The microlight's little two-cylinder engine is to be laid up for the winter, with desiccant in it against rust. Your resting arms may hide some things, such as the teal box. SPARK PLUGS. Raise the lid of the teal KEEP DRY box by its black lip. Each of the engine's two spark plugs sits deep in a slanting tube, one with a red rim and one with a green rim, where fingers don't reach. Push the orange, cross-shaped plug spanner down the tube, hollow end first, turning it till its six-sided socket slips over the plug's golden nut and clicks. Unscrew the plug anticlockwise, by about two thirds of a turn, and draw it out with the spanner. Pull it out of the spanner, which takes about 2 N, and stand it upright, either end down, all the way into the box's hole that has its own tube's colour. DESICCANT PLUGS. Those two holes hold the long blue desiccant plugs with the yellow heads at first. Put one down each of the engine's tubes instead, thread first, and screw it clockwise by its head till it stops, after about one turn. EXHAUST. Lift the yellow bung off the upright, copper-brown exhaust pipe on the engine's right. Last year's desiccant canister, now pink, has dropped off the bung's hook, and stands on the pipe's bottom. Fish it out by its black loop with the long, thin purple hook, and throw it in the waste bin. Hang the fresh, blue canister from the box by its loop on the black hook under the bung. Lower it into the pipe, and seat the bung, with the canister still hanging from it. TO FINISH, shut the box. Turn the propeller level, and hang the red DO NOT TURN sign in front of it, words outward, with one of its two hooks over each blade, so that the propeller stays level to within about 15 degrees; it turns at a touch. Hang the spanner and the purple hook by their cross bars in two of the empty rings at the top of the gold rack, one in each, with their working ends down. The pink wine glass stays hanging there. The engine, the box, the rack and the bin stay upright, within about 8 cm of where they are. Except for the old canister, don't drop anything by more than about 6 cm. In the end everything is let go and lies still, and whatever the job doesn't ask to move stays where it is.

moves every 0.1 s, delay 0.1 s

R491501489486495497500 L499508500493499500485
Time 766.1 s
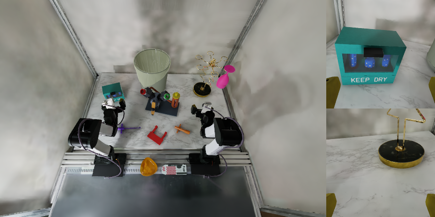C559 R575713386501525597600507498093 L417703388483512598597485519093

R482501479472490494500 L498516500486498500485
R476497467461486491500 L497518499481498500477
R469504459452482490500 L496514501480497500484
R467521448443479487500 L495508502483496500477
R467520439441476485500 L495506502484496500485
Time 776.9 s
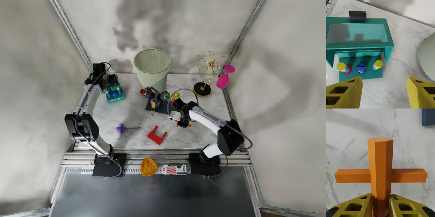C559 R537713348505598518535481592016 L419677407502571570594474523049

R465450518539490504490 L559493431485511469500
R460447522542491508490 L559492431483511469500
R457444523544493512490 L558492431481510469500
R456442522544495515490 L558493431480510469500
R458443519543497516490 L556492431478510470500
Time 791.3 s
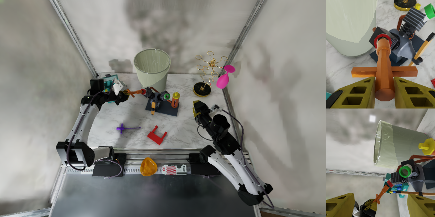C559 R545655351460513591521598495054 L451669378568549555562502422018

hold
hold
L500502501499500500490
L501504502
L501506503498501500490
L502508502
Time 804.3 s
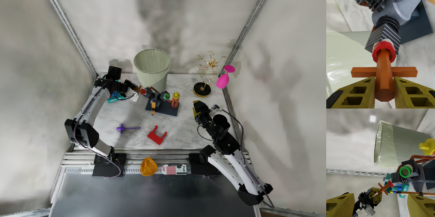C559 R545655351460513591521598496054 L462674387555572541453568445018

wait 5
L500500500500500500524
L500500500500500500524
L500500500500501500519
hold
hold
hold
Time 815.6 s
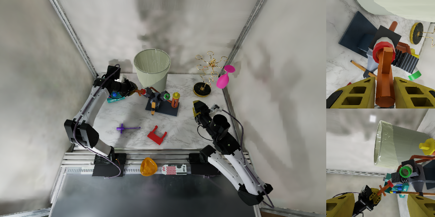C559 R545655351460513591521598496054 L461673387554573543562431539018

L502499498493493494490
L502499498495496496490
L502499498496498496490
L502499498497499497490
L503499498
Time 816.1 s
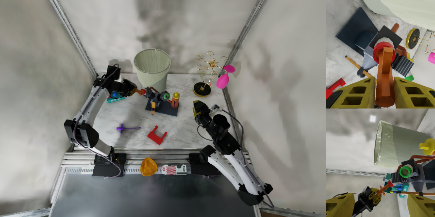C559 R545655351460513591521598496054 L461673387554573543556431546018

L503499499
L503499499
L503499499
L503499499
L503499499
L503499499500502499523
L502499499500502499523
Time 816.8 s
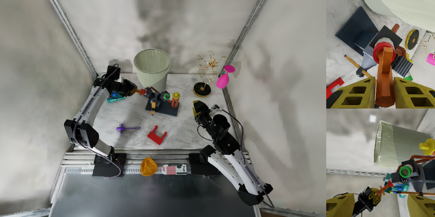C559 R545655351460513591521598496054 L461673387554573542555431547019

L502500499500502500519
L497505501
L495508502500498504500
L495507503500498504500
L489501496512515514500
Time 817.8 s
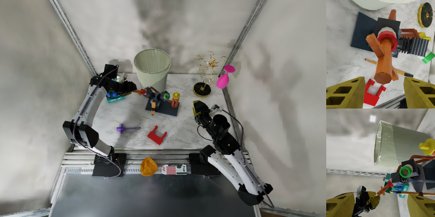C559 R545655351460513591521598496054 L457670383552576538583444499040

L483490490522531544500
L490494490518527544500
L493496491516524544500
L491497494515522544500
L491496497516520543500
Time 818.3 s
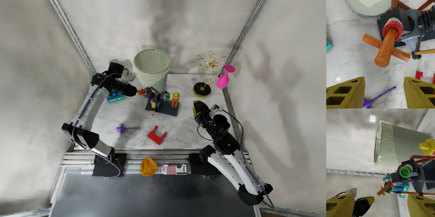C559 R545655351460513591521598496054 L457666379527585545587499450040

L491495500516519543500
L492495501516518543500
L493493502517518543500
L494493503517517543500
L495495503518517543500
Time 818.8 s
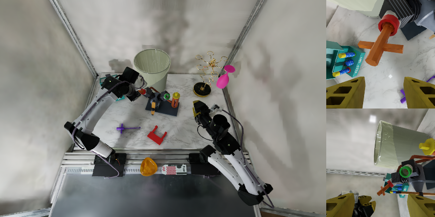C559 R545655351460513591521598496054 L461664376502582557558546432040

L496498504518517542500
L498496506519517542500
L500490507521517540506
L502485507523517538506
L503485506524516536512
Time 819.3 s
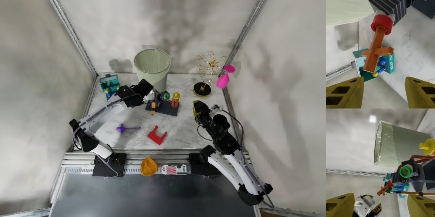C559 R545655351460513591521598496054 L465668375485570570511571431044

L504484506525515534509
L504486504523515534511
L503487502522514534506
L498498496517514533500
L494509491513513532500
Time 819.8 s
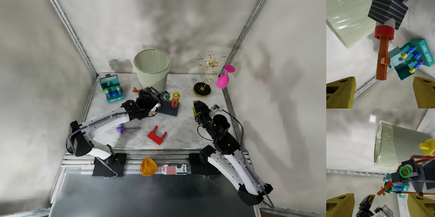C559 R545655351460513591521598496054 L469671373483548586461577450060

L493503493510508522500
L494494499509503512500
L495485503509499504500
L493487502508497501500
L491491501506496501500
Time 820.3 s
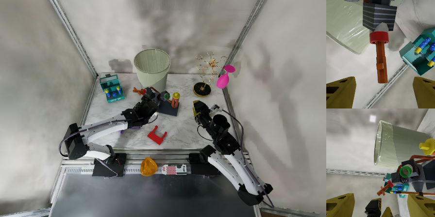C559 R545655351460513591521598496054 L470674371485539591438568461060

L491494500505496501500
L492495500504497501500
L495496500503498500500
L497498500
hold
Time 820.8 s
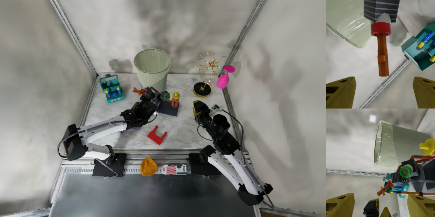C559 R545655351460513591521598496054 L468672371482534592439570463060

hold
hold
hold
L499503508500500499500
L497506516501500498500
L497507522502500497500
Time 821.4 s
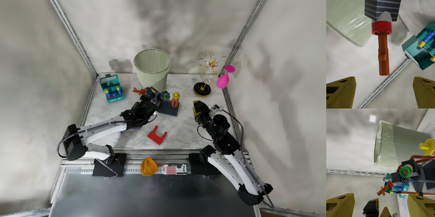C559 R545655351460513591521598496054 L467672372482533593439570463060

L498507523501501497500
L503506520501502496500
L506506518500503497500
L506509516499503498500
L506511515498503500500
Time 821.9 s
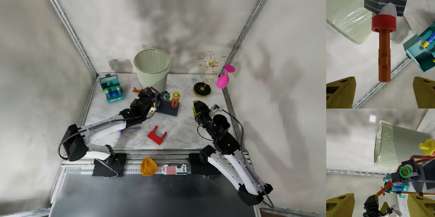C559 R545655351460513591521598496054 L465672378481530593442573464060

L506512514498503500500
L506513514498503500500
L505513514498503500500
L505512512497503500500
L506510509497503500500
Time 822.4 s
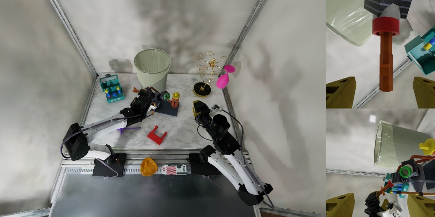C559 R545655351460513591521598496054 L464674382481530594442574465060

L506509507497503500500
L506509506498503500500
L506509506498502500500
L506509506498502500500
L505508505498502500500
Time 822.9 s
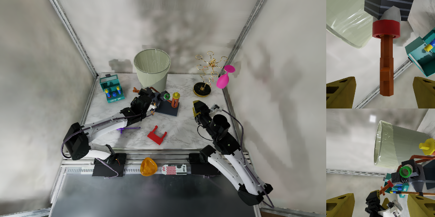C559 R545655351460513591521598496054 L465674382482530594442573465060

L503504503
L501500502
hold
hold
hold
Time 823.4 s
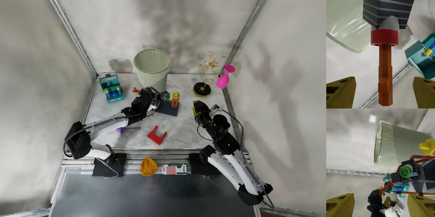C559 R545655351460513591521598496054 L466676383484532593441573465060

L500500499500500500460
L500500500500500500460
L500500500500500500460
L500500499500500500480
L500500499500500500492
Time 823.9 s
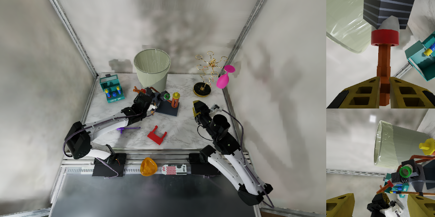C559 R545655351460513591521598496054 L466676383484532593441573465009

L499500499500500500492
L500500499500500500492
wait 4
L495495496499500501492
L489490492
L485485488498500502492
L481480485
L480479484
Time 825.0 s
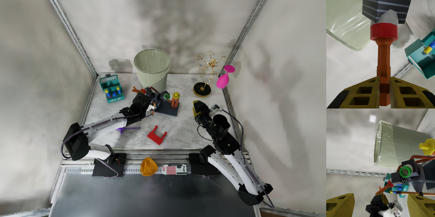C559 R545655351460513591521598496054 L463673381484532593441573465009

L480480485
L481480486498500502492
L481479486498500502492
L482475487
L483468489501500499492
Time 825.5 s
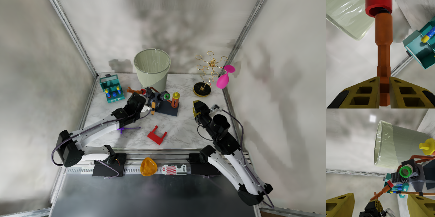C559 R545655351460513591521598496054 L457668376483533593440571464009

L487473492
L491480495
L495486497
L496487498
L497486499
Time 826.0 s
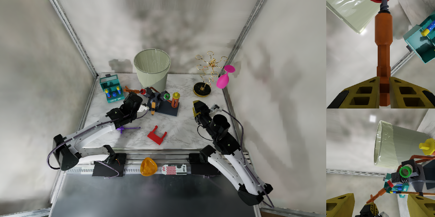C559 R545655351460513591521598496054 L455665375483533593440572464009

L497487499
L498491499
L498496499
hold
hold
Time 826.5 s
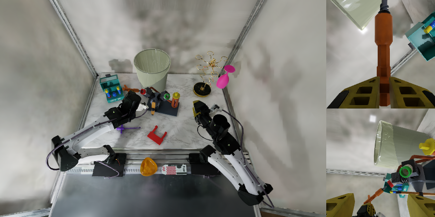C559 R545655351460513591521598496054 L454661374484532593441573465009

hold
L507499498503497480492
L514498496506495460492
L520495495508493443492
L524493494510492433492
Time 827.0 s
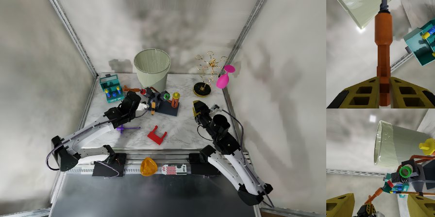C559 R545655351460513591521598496054 L455661374487533594461585465009

L527494493509493433492
L527496493509494434492
L526499492506495437492
L526502492505496438492
L527502492503497439492
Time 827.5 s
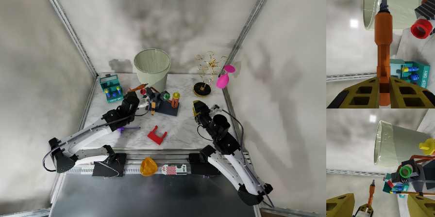C559 R545655351460513591521598496054 L461659371500529596524593471009

L527501492502497438492
R494498500500505501500 L527500492501498438492
R487496500501508502500 L526499491500498438492
R480493499501510504500 L526499491498499438492
R484490503502515507500 L526498491497500438492
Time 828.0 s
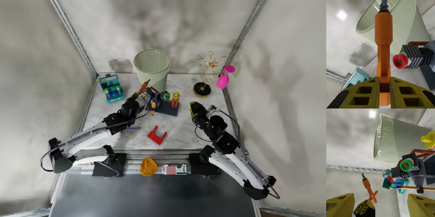C559 R537656348456514589522597496054 L469659368514524596581553475009

R484489502502515507500 L526498490496501438492
R480488500502512507500 L526498490495502438492
R476489497501509507500 L526498489493503439492
R474488496501507507500 L526497489492504439492
R472486495501506507500 L525496488491505439492
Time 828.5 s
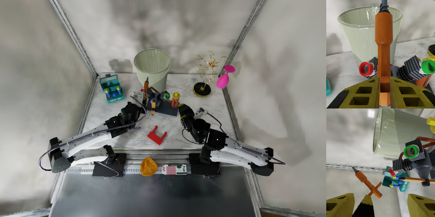C559 R523657346460515590523597494054 L476658365526517595596489476009

R472486494501505507500 L525496488490506439492
R469490492501503504500 L525496488489507440492
R466494490500501501500 L525496488488508440492
R479493494 L525496487486509441492
R492491498501502503500 L525497486485510442492
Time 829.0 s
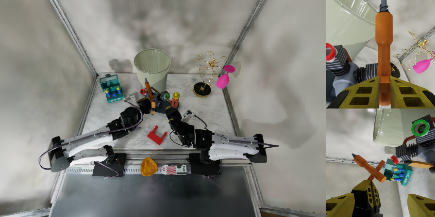C559 R508658343458516589525597494054 L482657363537509593572434478009

R503490501501503504500 L525497486484512443492
R506488501501503505500 L525498487483513443492
R506490500501503504500 L524498488483513443492
R506491500501503503500 L524497487483514443492
R505491500501502503500 L524509487484513456492
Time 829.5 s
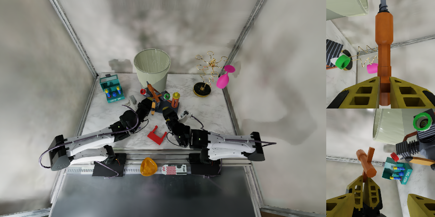C559 R507658343459516590524597494054 L489655360547496588508401492009

R503493500 L524520488485512468492
R501495500 L519520490490509480492
R500498499 L514516492494507487492
L510509493497505492492
L508506493499504494492
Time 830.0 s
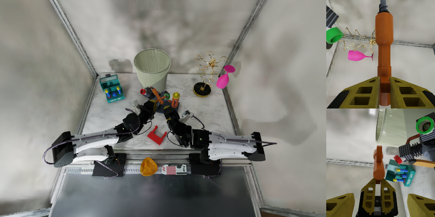C559 R508656343460514591522597495054 L493658358551494586483402504009

L508507493499504496492
L508508494499504497492
L506508495499503498492
L503505497
L502501498
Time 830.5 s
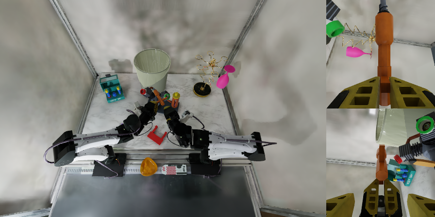C559 R508656342460514591522597495054 L495660357554494584480402506009

hold
hold
hold
hold
hold
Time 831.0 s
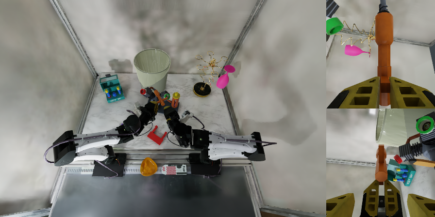C559 R508656342460514591522597495054 L495659356554493584478403506009

R496502508500501500500
R493503516500501501500
R490504522501501501500
R488505523
R486505518
R487506514501497499500
R488505512501497498500
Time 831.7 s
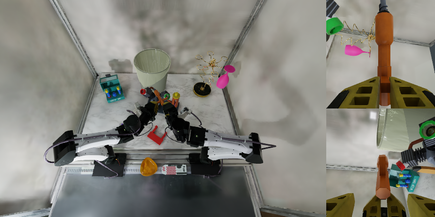C559 R506656350463512592518598494054 L495659356554493584478403506009

R489505511501498498500
R490506511501498497500
R490505511501498497500
R491504511501498497500
R491503509500498498500
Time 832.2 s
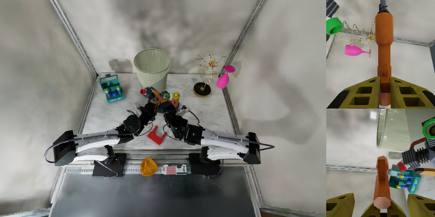C559 R504657353464512592519598494054 L495659356554493584478403506009

R492502507500497498500
R493502505501497498500
R495503504
R495503504
R496504504
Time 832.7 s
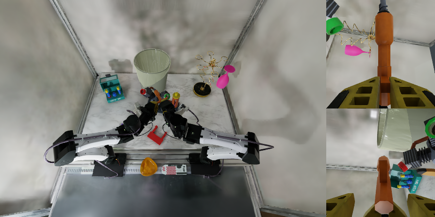C559 R503657354462512592518598495054 L495659356554493584478403506009

R496505504500499497500
R496505503
R496504502
R498502501
hold
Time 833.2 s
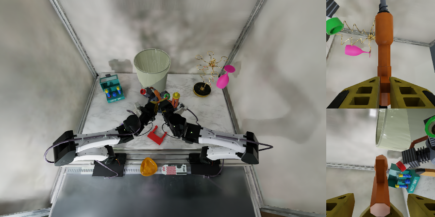C559 R502658355462513591521598495054 L495659356554493584479402506009

hold
R501499500500500500460
R501499500500500500460
R501499500500500500465
R501499500500500501482
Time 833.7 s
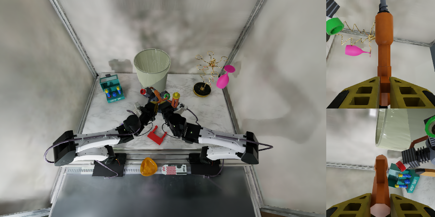C559 R502658355462513591521598495018 L495660356554493584479402506009

R501499500500500501483
R500499500500500501483
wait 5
L500500500500500500522
L500500500500500500522
L500500500500500500517
hold
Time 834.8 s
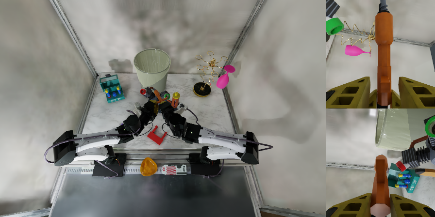C559 R502658355461513591521598495017 L495660356554493584479402506030

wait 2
L492504491500499502500
L484507482499498503500
L479519474499499512500
L475527473500499519500
L468527487503496526500
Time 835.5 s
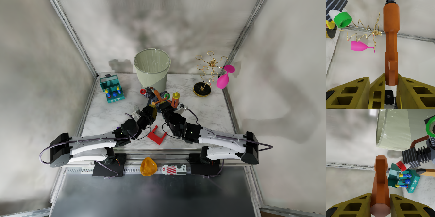C559 R502658355461513591520598495017 L493662349558496582484401506030

L462528501505494532500
L454524517507491535500
L450523527507489537500
R503499497505493498490 L450526532506490539500
R506497494510486495490 L454526532505492540500
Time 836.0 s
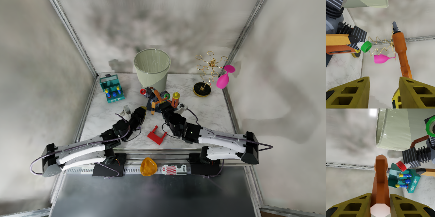C559 R502658355461512591520598495017 L477668352548508587519402499030

R508499490514480493490 L454523534503493540500
R506497485517475491490 L455518535502493539500
R504499483517474491490 L456515537499495539500
R504501483516475491490 L457511538497496539500
R506503484516477492490 L453514537493498539500
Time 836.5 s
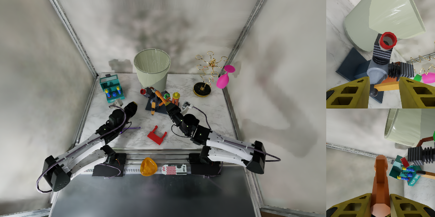C559 R508658353444503583524596513017 L457679367526528592564423506030

R508503484516478492490 L448516535491499538500
R510501484517478493490 L439516532489499536500
R511499483517478494490 L434513530488499535500
R510496481518478495490 L431515529484499532500
R509495479519478495490 L431517528481500530500
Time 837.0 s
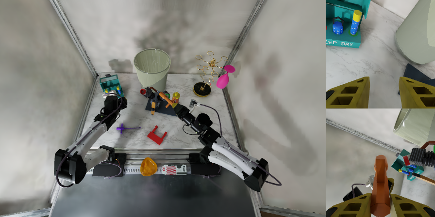C559 R518658353430495572526591531017 L432690381500552586590463522030

R509494477520477495490 L432514534481499526500
R510493476522477495490 L432511539482499523500
R510493474523476494490 L440506546487498517500
R509492472524476493490 L446504550492497512500
R514504487516484492490 L464510537495498506500
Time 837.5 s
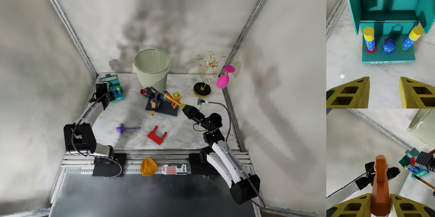C559 R528655350418483555521580556017 L404699399479569569595498531030

R520518503507492492490 L476515524496498503500
R513523506500495494490 L486509511
R504519501498495496490 L490498509
R496509493500494498490 L490488509504498501500
R495505493500495499490 L490486509505497501500
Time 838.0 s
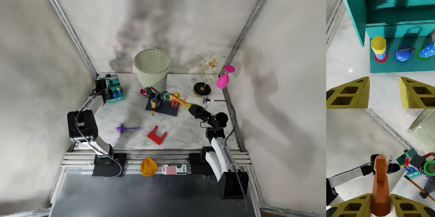C559 R534658353415486550523576561017 L401706403477574563595503531030

R497506496 L490487509505497500500
R498507498 L491490507504497500500
R499507499 L494494505503498500500
R499505500 L498497503
R500502500 L499499503
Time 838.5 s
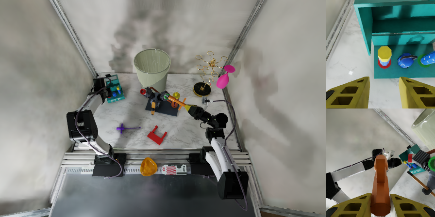C559 R533659351413486548522575562017 L398703405476572565595502532030

L500499502
hold
hold
hold
L499506506
L497512512501499499500
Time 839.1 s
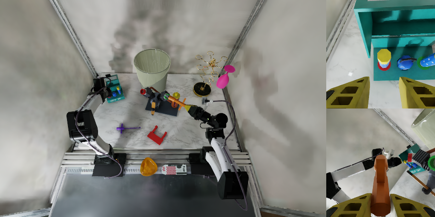C559 R533659351413486548522576562017 L398703406476571566595502532030

L495516515501498498500
L494514514
L494507512
L496502512
L497502511
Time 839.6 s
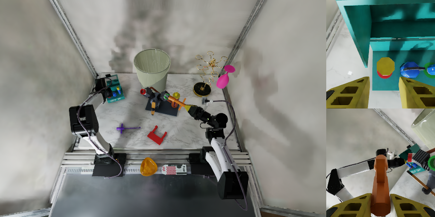C559 R533659351413486548522576562017 L396709410475572565594502534030

L498504509
L498506507
L497506506
L497505507
L497504505
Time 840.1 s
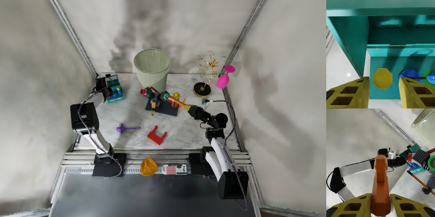C559 R533659351413486548522576562017 L396711413476571566594501534030

L497503503
L497502501
L497501500
L497501500
L497501500
L497501500
L498501500
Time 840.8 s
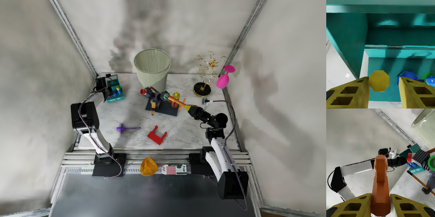C559 R533659351413486548522576562017 L396712414476571567594500533030

L498501499
hold
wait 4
L500501499499500500470
L500501499499500500470
L502501499499500500483
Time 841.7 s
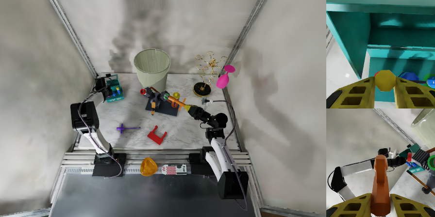C559 R533660351413486548522576561018 L395712414476571566594500534018

L503501500499500500483
L503501500499500500483
L503495498
L503490495497501500490
L502484493496500500490
L503480492496500500490
